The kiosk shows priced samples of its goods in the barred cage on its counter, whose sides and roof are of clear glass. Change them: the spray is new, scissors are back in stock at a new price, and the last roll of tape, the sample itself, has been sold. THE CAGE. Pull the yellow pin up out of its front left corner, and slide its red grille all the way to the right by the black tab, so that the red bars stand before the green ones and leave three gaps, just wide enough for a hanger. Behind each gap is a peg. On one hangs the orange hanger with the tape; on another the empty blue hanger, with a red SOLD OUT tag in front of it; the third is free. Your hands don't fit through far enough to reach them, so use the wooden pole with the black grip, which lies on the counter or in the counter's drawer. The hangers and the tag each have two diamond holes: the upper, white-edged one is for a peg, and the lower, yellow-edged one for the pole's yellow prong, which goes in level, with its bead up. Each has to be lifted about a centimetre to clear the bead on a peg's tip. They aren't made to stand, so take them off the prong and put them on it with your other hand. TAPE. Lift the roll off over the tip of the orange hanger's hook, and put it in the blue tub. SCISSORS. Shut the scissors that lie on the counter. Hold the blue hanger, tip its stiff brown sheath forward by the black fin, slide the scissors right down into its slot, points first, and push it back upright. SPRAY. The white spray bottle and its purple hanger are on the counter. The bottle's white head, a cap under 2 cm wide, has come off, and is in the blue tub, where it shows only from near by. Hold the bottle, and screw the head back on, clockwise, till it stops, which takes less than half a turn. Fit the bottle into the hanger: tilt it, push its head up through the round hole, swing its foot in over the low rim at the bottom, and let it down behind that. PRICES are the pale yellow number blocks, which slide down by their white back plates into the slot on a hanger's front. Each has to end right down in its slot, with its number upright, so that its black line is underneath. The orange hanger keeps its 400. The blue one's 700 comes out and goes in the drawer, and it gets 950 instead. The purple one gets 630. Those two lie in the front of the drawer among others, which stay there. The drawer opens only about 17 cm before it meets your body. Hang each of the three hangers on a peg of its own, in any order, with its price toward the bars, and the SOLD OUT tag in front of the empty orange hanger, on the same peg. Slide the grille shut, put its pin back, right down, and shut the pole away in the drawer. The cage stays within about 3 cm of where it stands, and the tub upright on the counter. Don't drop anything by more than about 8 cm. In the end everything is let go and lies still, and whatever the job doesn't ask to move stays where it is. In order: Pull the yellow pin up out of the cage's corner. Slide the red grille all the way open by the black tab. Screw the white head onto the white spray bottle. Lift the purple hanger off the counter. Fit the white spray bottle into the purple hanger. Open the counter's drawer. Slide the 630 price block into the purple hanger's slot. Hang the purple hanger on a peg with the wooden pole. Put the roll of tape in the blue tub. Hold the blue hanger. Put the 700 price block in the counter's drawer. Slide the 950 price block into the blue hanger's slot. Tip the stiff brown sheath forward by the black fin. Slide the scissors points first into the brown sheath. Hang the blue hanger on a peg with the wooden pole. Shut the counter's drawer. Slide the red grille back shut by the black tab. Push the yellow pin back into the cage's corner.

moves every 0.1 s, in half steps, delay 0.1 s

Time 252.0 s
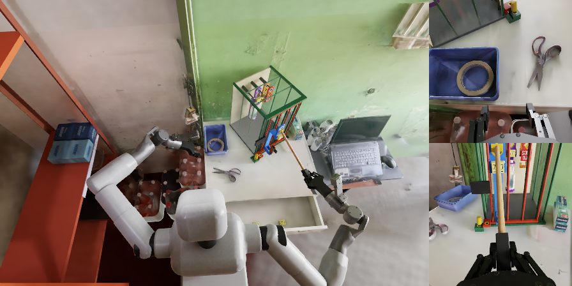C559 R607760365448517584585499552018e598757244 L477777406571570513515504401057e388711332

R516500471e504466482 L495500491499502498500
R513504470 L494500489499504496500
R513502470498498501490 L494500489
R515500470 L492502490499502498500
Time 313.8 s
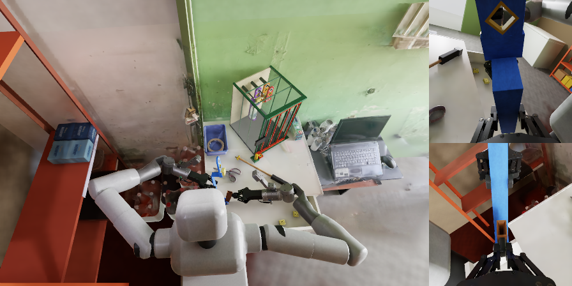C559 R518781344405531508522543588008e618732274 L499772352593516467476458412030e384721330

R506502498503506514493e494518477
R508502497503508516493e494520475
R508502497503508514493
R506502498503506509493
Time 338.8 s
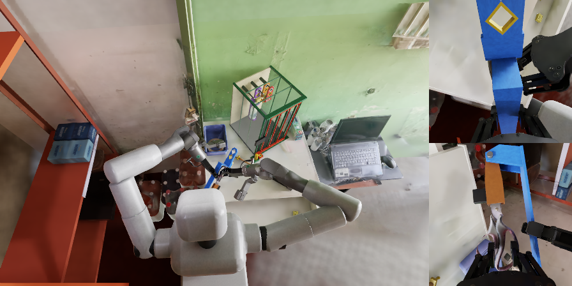C559 R506770369428566522433426501023e615713306 L497768363543587475552453428030e417680331

R523476501
R521474499
R517476501
R510486505
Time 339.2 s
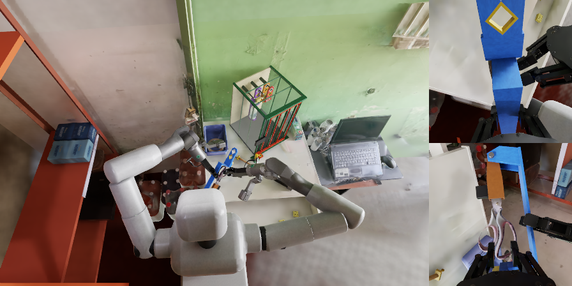C559 R509767368428566522433426501023e617715302 L497768363543587475552453428030e417680331

R504492505
R502496506
R502496506
R502496506
R502496506
R501498504
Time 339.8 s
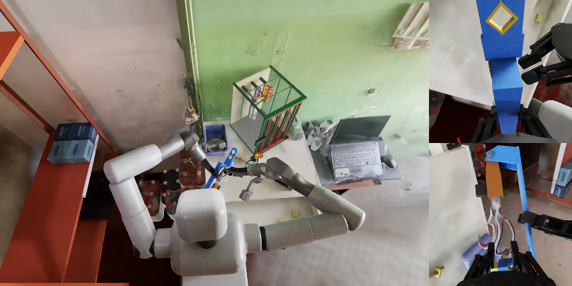C559 R510766368428566523433426501023e617716301 L497768363543587475552453428030e416681331

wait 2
L494504502505502496490
L487506506509506490490
L475510508515512482490
L471514508517514475490
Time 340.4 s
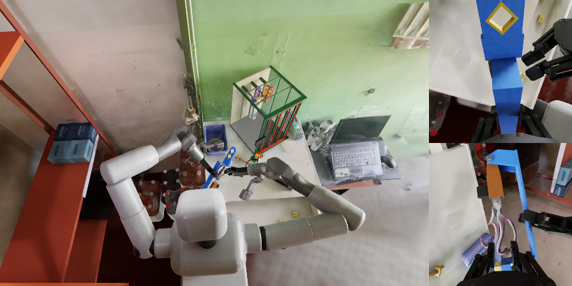C559 R510766368428566523433426501023e617716301 L494769366548586480545457422030e410683330

L468516505518514473490
L467516503518516473490
L468514500518518473490e420558483
L467516503518516473490e424564481
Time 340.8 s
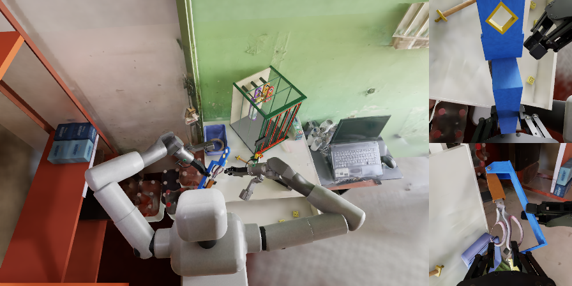C559 R510766368428566523433426501023e617716301 L487772369561578486528463411030e395691326

L473512501518516471490
L471514501518516473490
L468516500518516473490
L468518500518518473490
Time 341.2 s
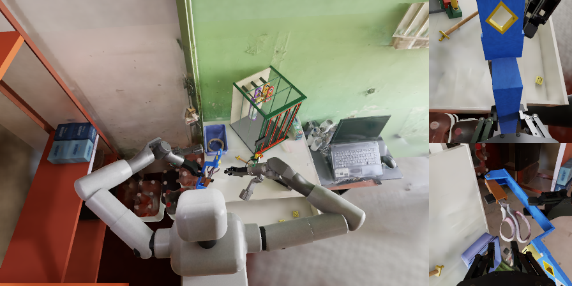C559 R510766368428566523433426501023e617716301 L481774370574566489509474404030e383702322

L469518502518518473490e460560482
L470516506517514475490e467558484
L482508504509508484490
L486506503508508487490
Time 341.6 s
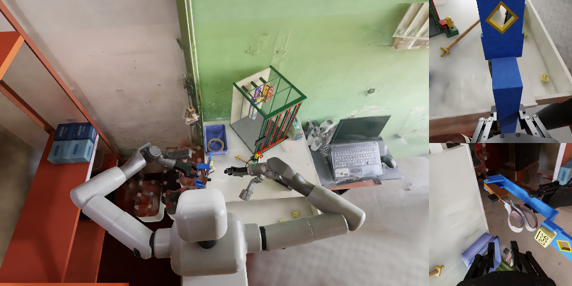C559 R510766368428566523433426501023e617716301 L476777371582555488495485401030e377710319

L486506503512510485490
L482510504510506486490
L486508503507506489490
L486506503507506489490
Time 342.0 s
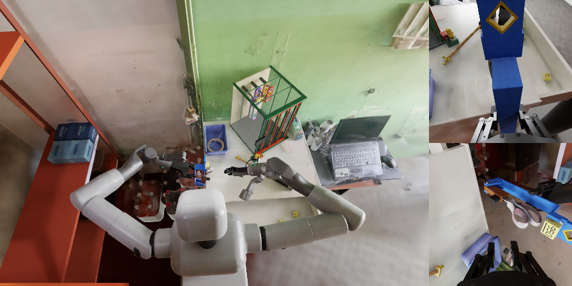C559 R510766368428566523433426501023e617716301 L473778372586549487489493401030e375714318

L489506504507506489490
L487508504507506489490
L490506501506506492490
L496504499
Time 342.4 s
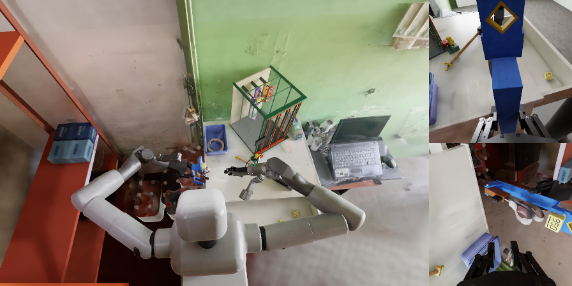C559 R510766368428566523433426501023e617716301 L471778373589543485484500401030e375716318

hold
hold
hold
R513504508491510505500e504510492
R544516523472534516500e510536467
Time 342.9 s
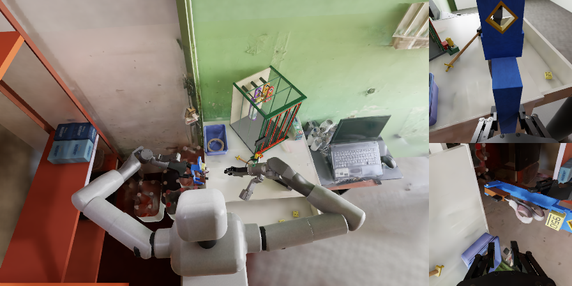C559 R510765368428565523433425502023e618717299 L470779373589542485483500401030e375717318

R582538531448556528500e513564439
R600556521436564536500e510576418
R595562506438560536500e501568417
R563544498458538525500e497548442
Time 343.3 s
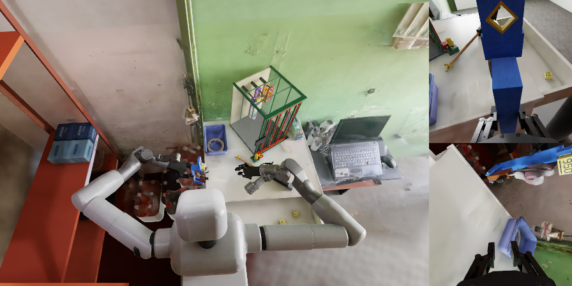C559 R528774373424559529465426557023e619728288 L470779373589542485483500401030e375717318

R527520497482516510500e498520475
R506504500
hold
hold
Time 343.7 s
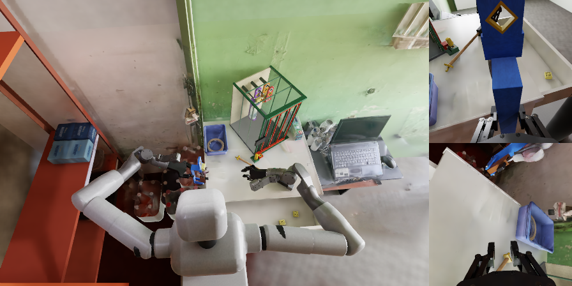C559 R532777372424558530472429565023e619733282 L470779373589542485483500401030e375717318

hold
R515506508494506502500e499502498
R556520529479526507500e498510488
R610542549461550515500e496520476
R648558549447566524500e493528467
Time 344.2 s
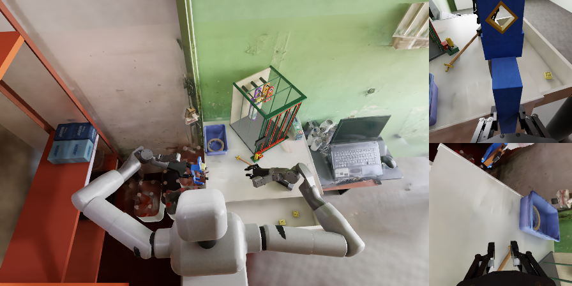C559 R542781377426558535489439579023e619735280 L470779373589542485483500401030e375717318

R666570530437574532500e491534461
R661570507435572539500e489536461
R638562489441562543500e488532466
R606548481456548538500e489526474
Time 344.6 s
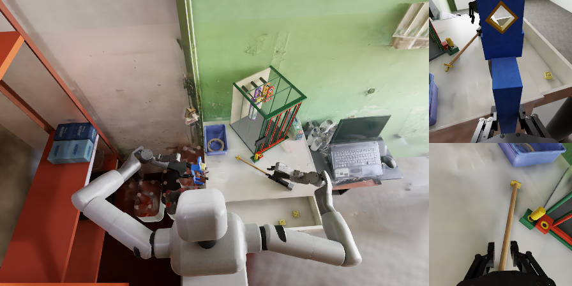C559 R570792380430557543538479590023e617740274 L470779373589542485483500401030e375717318

R564530484474530524500e492516484
R525512494491512510500e497508492
R506504498
hold
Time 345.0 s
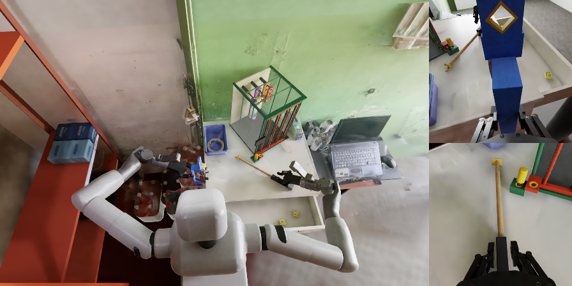C559 R581797378430554547556500583023e616743270 L470779373589542485483500401030e375717318

hold
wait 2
R500500500500500500514
R500500500500500500514
R500500500500500500509
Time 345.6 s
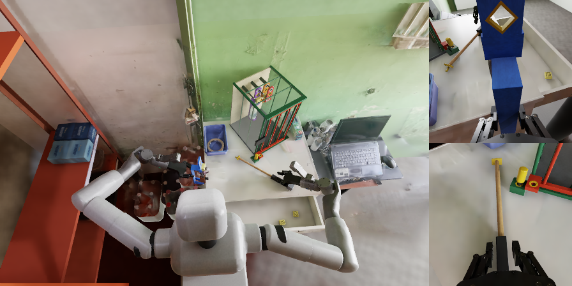C559 R581797378430554547556500583036e616744270 L470779373589542485483500401030e375717318

hold
hold
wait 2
R496512501
R492522503
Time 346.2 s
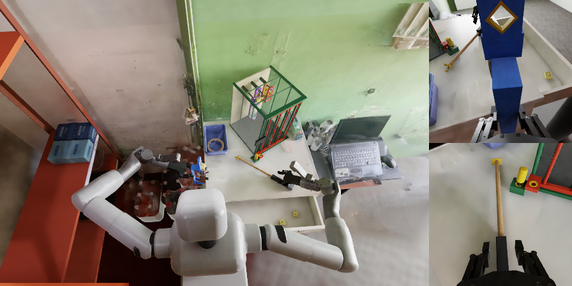C559 R581798378430554547556500583037e616744271 L470779373589542485483500401030e375717318

R493526504
R493524504
R493524504
R495522504e506488517
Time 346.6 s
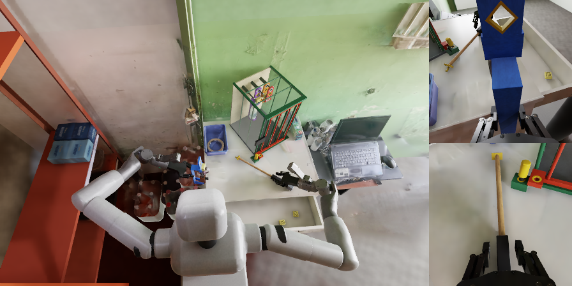C559 R580804378430554547556500583037e616743272 L470779373589542485483500401030e375717318

R495518504e505488515
R497514499
R499508498497498499463
R501500502500500500463
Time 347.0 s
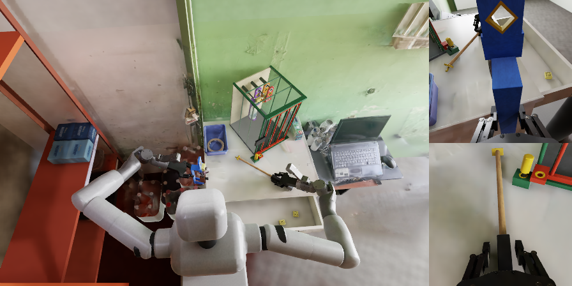C559 R579806379430555546555500583024e617742274 L470779373589542485483500401030e375717318

R499498503500500500476
R499498503500500500483
R498500501500500500483
R500500500500500500483
R502488499
R502476499
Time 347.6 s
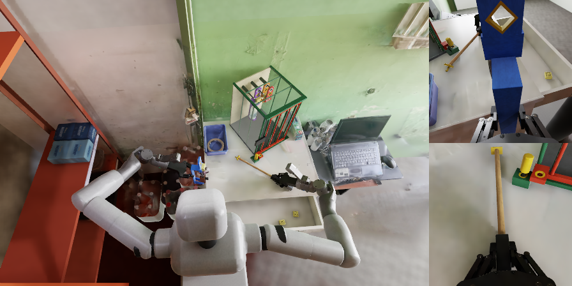C559 R579806379430555546555500583018e617742274 L470779373589542485483500401030e375717318

R502476499
R504476499
R503474497
R504470499
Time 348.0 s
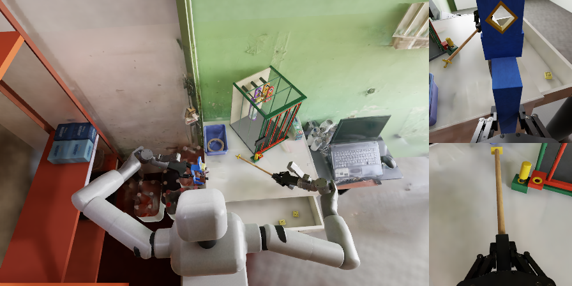C559 R580800379430555546555500583018e616742272 L470779373589542485483500401030e375717318

R502482499
R502494499
hold
hold
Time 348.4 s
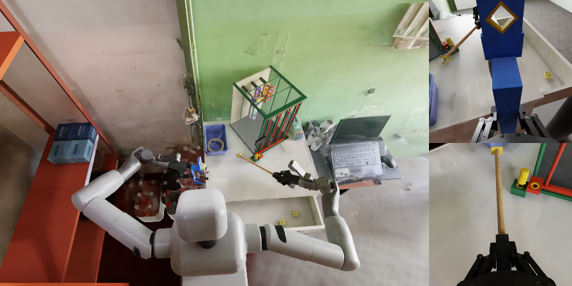C559 R580798378430555546555500583018e616743272 L470779373589542485483500401030e375717318

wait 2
R449470486505484515490e499506504
R347400446516450547490e499518515
R295344405526426569490e498528524
R350368412525438555490e497524522
R440440459514474523490e498512511
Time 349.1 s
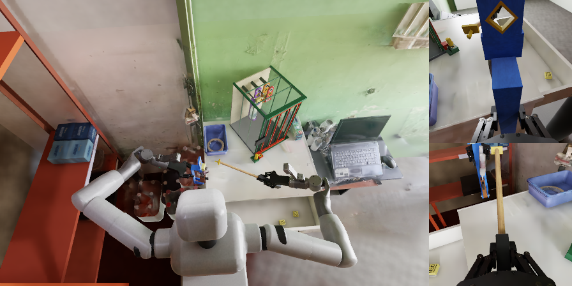C559 R551777365404522520521503598018e616745274 L470779373589542485483500401030e375717318

R489486493504496505490
hold
hold
hold
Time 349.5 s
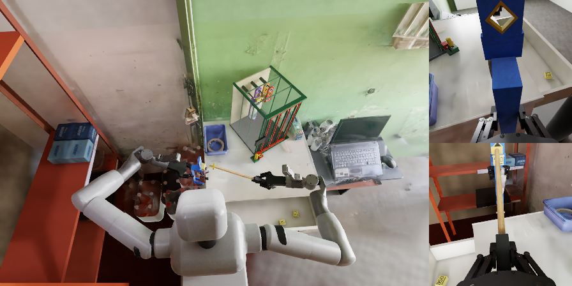C559 R547772362402515514514500599018e616746275 L470779373589542485483500401030e375717318

Re503494501
R503500501499502498490e507480502
R503502503501502496490e510460505
R499500503501502496490e514446510
R491502503e515440518
